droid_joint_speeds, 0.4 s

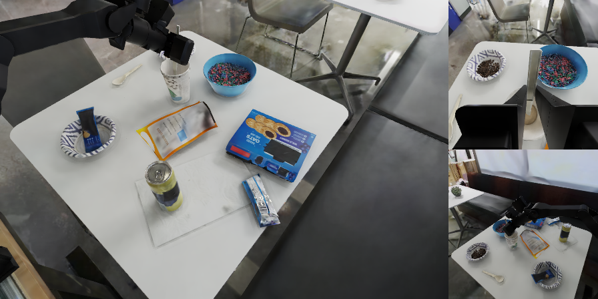R joints 8 132 119 -28 0 2, 622 94 178, 75 12 -66, 12 -99 -4, 8. Camera 234 -407 566, 44 37 -82, 64 -77 0

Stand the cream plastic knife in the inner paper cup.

[0.00, 0.14, -0.14, 0.18, -0.01, 0.00, 1.00]
